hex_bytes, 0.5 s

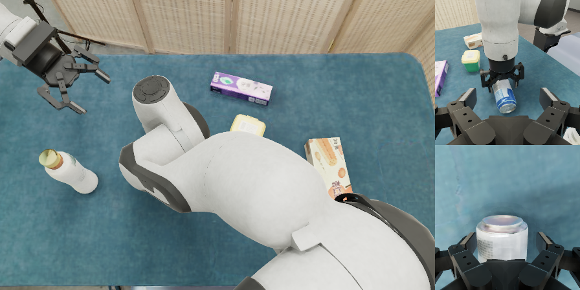R -125 818 302, -1 100 -1, -24 -1 -97, 81. L -281 622 370, 76 50 -41, -48 0 -88, 85. Camera 850, 0 93 37, 100 0 0

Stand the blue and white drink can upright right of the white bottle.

7FA8037FD80680A808C0A800800800800800800010
